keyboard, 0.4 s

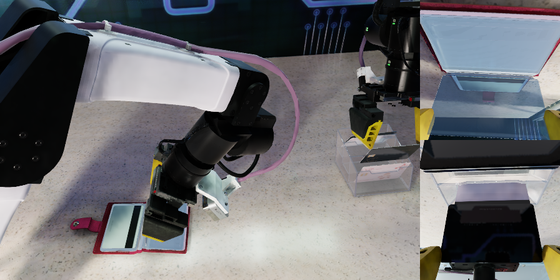R 288 383 425, 2 95 -33, 100 1 9, 84. L -105 431 347, -58 81 1, 0 1 -100, 91. Camera 495, -2 66 75, 100 4 0

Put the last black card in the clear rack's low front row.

R> x3 L> x3
